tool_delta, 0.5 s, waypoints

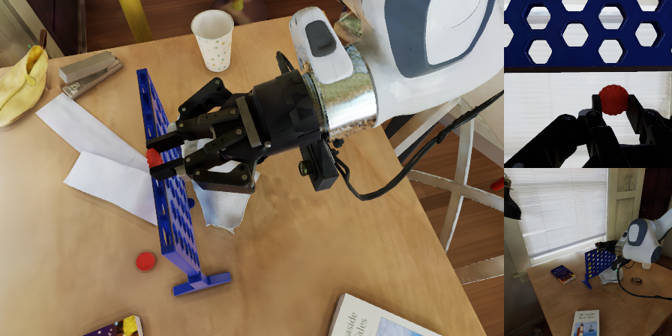R -99 308 163, -94 21 -26, 26 0 -97, 30. Camera 587, -1 90 44, 100 1 0

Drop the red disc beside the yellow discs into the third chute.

R501498508501499500470
